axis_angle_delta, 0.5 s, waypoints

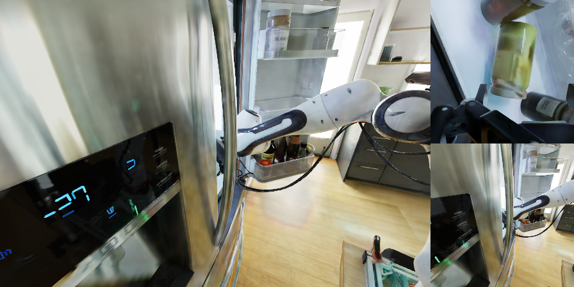R 749 -112 129, 49 17 -85, 87 -19 46, 88. Camera 322 455 607, 52 -74 -43, -82 -57 -3

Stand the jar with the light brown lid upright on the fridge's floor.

position: 1.2 -0.2 -3.4; rotation: 0.77 0.24 -0.60 11.2; gripper: 8.8
